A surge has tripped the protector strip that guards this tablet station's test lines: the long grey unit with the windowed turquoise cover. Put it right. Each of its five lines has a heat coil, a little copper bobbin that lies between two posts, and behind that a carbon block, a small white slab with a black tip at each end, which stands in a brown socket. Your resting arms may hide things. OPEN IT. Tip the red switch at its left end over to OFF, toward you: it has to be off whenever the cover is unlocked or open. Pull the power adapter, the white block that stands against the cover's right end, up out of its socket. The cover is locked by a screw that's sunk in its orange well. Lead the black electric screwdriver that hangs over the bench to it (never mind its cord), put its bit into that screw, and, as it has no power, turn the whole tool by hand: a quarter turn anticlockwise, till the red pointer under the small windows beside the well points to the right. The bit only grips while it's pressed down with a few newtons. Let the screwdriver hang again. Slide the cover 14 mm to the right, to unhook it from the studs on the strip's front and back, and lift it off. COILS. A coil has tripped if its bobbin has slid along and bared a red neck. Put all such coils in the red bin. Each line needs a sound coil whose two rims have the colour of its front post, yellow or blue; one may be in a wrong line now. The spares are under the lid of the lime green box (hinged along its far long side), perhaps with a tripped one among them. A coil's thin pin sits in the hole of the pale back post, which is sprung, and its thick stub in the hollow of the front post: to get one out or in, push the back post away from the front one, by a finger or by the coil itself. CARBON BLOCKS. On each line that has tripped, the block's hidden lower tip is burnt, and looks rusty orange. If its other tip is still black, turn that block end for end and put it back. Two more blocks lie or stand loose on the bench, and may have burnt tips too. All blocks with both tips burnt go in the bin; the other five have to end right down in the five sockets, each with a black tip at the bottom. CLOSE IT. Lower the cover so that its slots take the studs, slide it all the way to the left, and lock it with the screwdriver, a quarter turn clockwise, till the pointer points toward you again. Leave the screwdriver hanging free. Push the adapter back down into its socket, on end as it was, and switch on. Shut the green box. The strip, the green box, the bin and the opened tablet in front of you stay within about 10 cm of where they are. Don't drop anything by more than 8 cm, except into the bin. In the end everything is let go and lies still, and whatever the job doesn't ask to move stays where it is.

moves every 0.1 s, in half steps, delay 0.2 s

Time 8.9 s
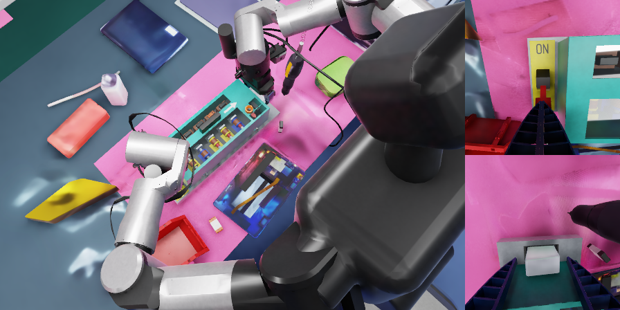C571 R518774392514599502566492426072e567672389 L455769327491599508574501567000e459681259

R501502496500498500460
R500502497500498500460
R500502497500500500460
R501502499500500500460
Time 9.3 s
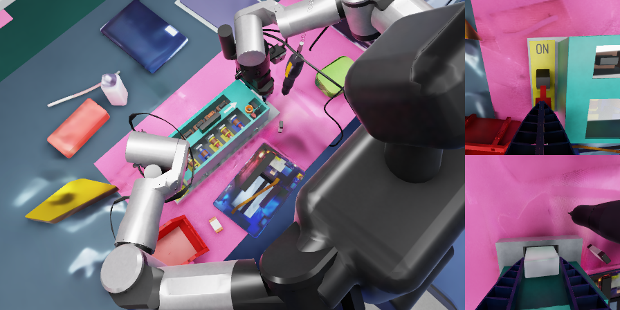C571 R518775392515599502567491426049e567672388 L455769327491599508574501567000e459681259

hold
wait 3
R501490499 L497474503
R500478500 L495448506
R497468500 L488436516504520498536
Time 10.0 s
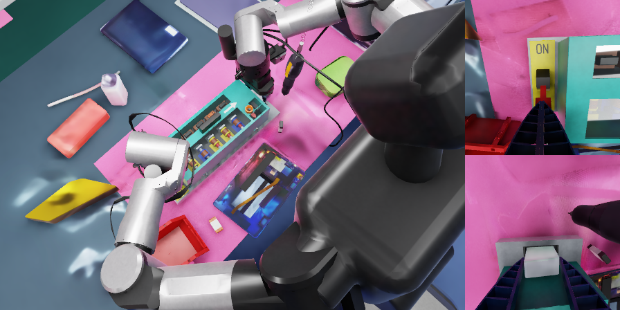C571 R518775392515599502567491426049e567672389 L456768327491599508574501567000e459681259

R496466502 L489440523506538497536
R503460520500494500490 L492456523508548497527e484454499
R510454539500488500490 L495468526511556497507e486458498
R512470569501476501490 L492478520510560498500
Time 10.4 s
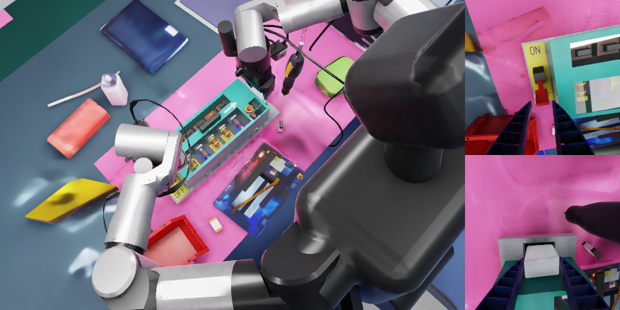C571 R519770392515599502568491427049e568669390 L456758329496599511586498552032e457676258

R509490586501466501490 L494480521511560500500
R513502594501466501490 L495480523514558500500
R512506592500468500490 L495480523516558501500
R510532559500480500490 L495480523517558502500
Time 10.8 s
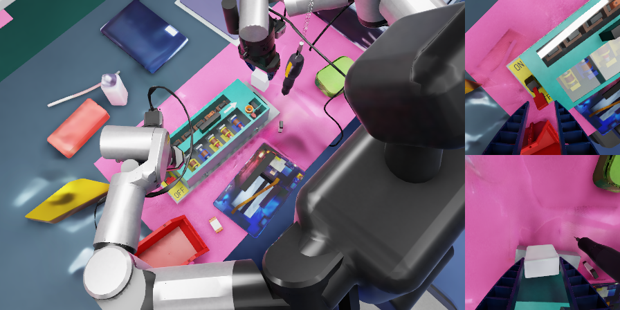C571 R521765406514599505581491443049e570667392 L456754333505598518599493508036e455670257

R502554530501492501490 L495482523518556504500
R502554504 L495482523518556504500
R501542501 L496484521518556504500
R500522500 L495488514514530502500
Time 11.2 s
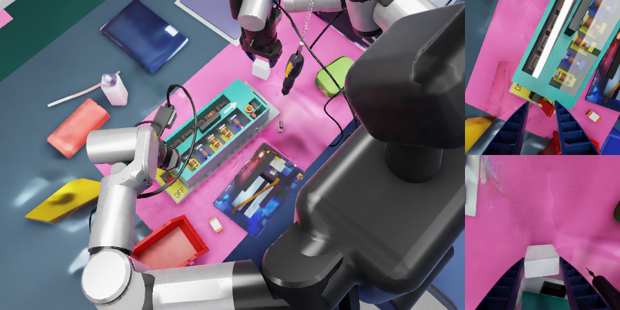C571 R523772417513599507588492454049e568671389 L457751337514596525593496463036e455670256

R501506499 L495494506506506500500
L496496502
L494496503
L496496504
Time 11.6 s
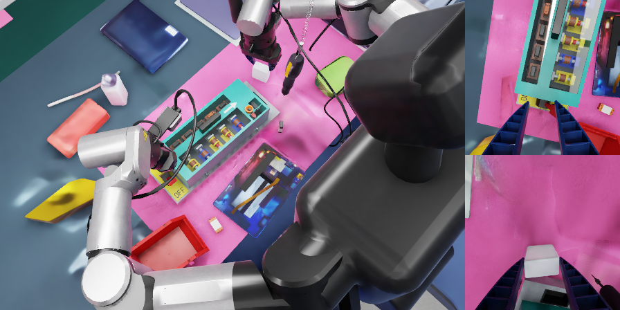C571 R523776417513599507588492454049e566674387 L457750339518594529584500446036e455670256

L496496504
L497498503
hold
hold
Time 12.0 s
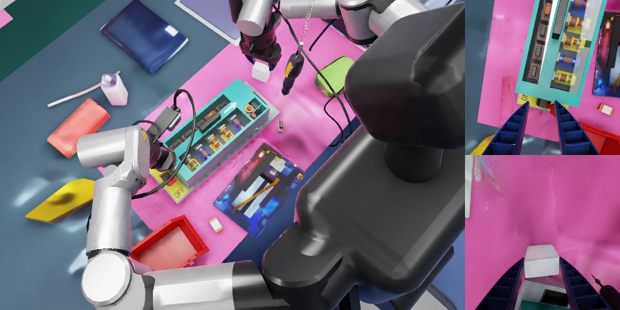C571 R523776417513599507589492454049e566674387 L456750339518594529584500446036e455670256

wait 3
R501502499499500499521
R501502499499500499521
R501502499500500500517
hold
hold
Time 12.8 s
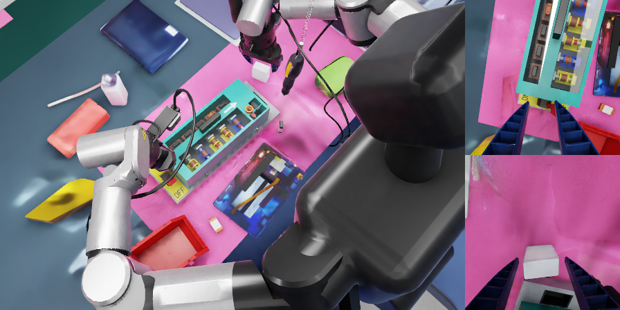C571 R523776417513599507588491454068e565674387 L456750339518594529584500446036e455670256

hold
hold
R500474506
R505448513
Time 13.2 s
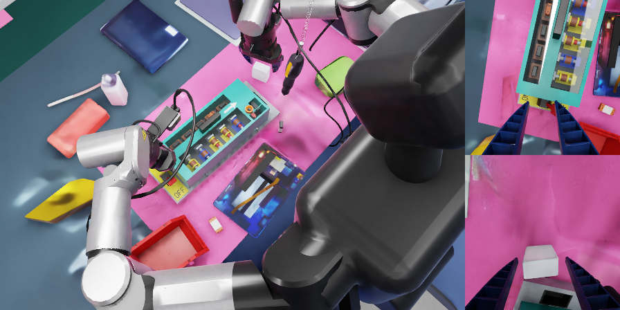C571 R523776417513599507588491454068e566674387 L456750339518594529584500446036e455670256

R518424519490504510511
R530412518481508520511
R555410503481518532506
R569416477481526537500
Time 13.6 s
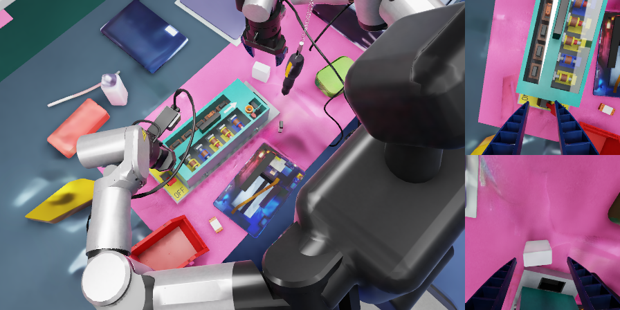C571 R525766418509600501588493453076e575667393 L456750339518594529584500446036e455670256

R579422457483528536500
R575424450484532534500
R572422444480534533500
R569420444475536532500
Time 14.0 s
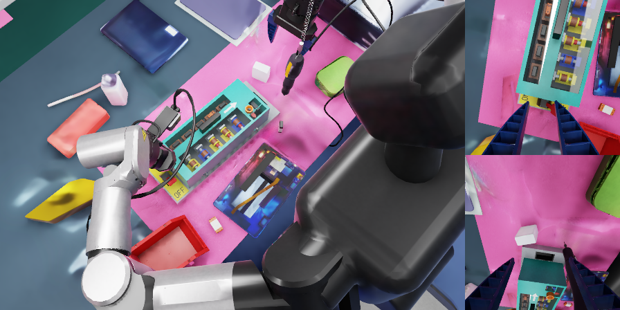C571 R537748414481598489577508437079e608654399 L456750339518594529584500446036e455670256

R549418448471538531500
R534420447467540529500
R511434453468536525500
R499450458472534518500
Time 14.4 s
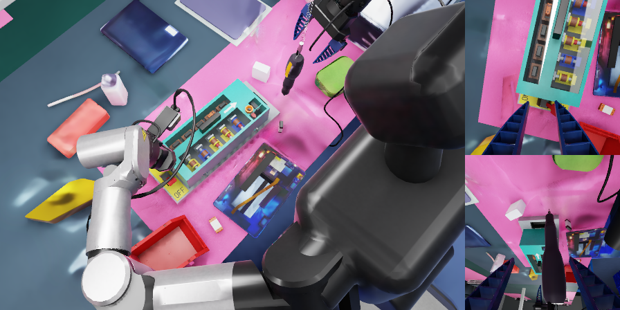C571 R547733403457588480557510419079e631640392 L456750339518594529584500446036e455670256

R495476473486518509500
R504498490
hold
hold
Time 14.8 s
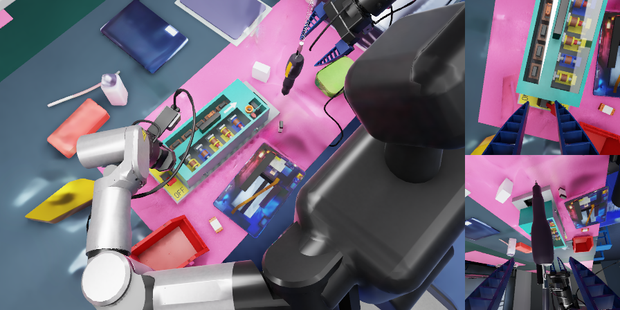C571 R547722395440576476537500407079e638630386 L456750339518594529584500446036e455670256

hold
R493516496
R484534493
R478540488
R479538491
R486522495
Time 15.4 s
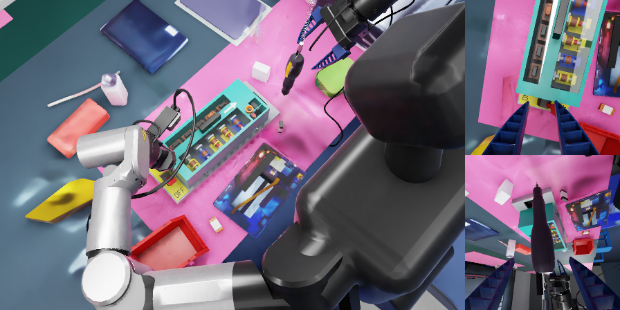C571 R546725395440577477538501407079e637632387 L456750339518594529584500446036e455670256

R487518496
R486518498
R486518492
R490510496
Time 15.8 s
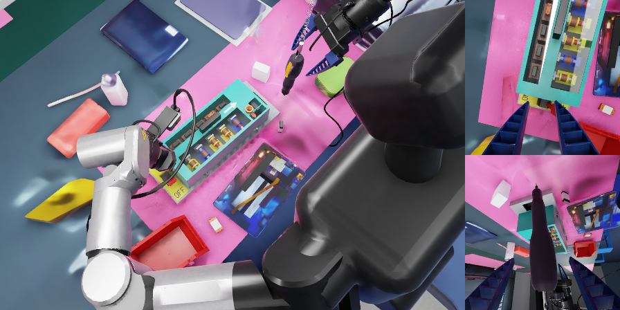C571 R543731394441577476538501407079e636637390 L456750339518594529584500446036e455670256

R491508497
R493510499
R491510497
R493508499
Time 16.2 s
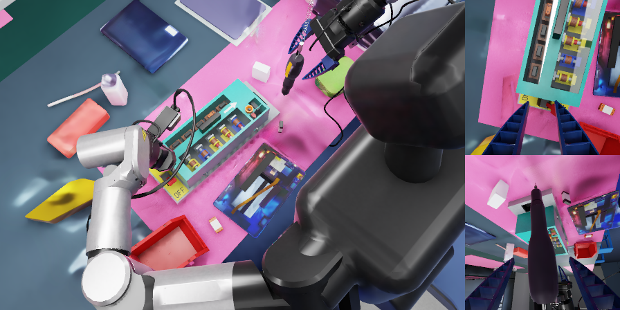C571 R541734393441577476538501407079e634640391 L456750339518594529584500446036e455670256

R493508499
R493508499
R494506497
R496502499500500500460
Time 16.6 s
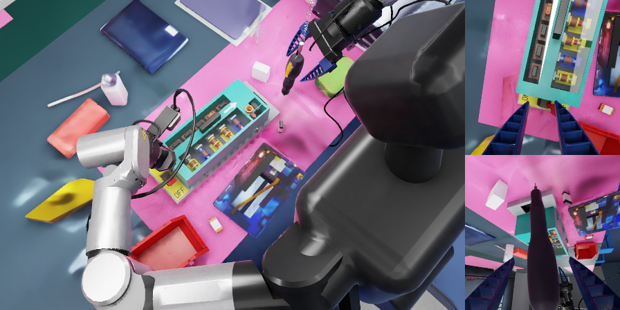C571 R540736392441577476538501407079e634642391 L456750339518594529584500446036e455670256

R496500499499500499460
R496500499497500500460
R499500499499500501460
R500500500500500500460
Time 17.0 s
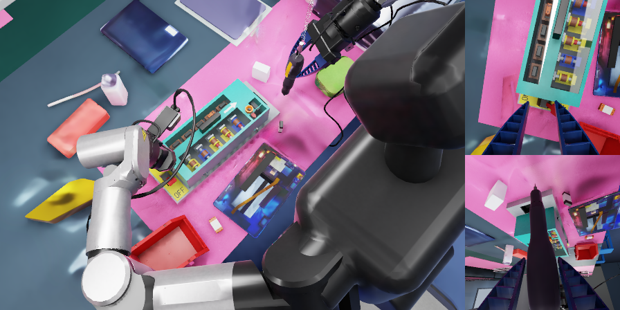C571 R539737392441577476538500407046e633643392 L456750339518594529584500446036e455670256

R500500500500500500460
R499498499500500500460
hold
hold
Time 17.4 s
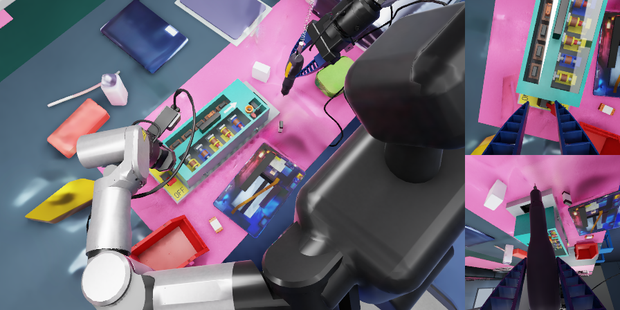C571 R539737392441577476538500407042e633643392 L456750339518594529584500446036e455670256

hold
hold
R500470503
R499442501
R480424498500506500490
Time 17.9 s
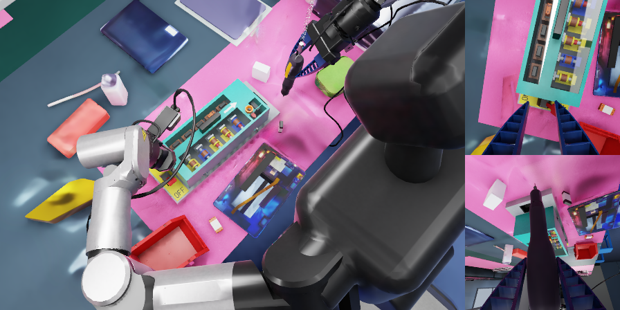C571 R539736391441577475538500407042e633642392 L456750339518594529584501446036e455670256

R466422490500512500490
R450432480501516499490
R453456483503514500490
R437454473501518501490
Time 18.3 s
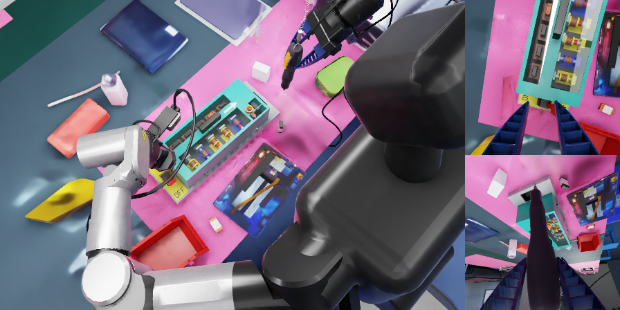C571 R535723391441578479530498405042e634635390 L456750339518594529584501446036e455670256

R421450467497528500490
R401438456497534503490
R394452452493536504490e435530537
R388464449490540507490e419544542
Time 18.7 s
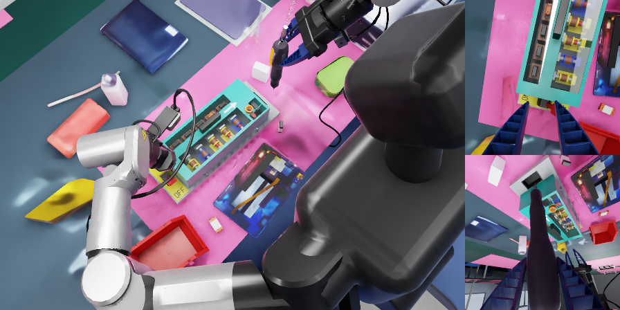C571 R525716387440579488515497401042e631635391 L456750339518594529584501446036e455670256

R413472461493528510490e437536531
R443478473497514509490e461522518
R477486484
R497496497
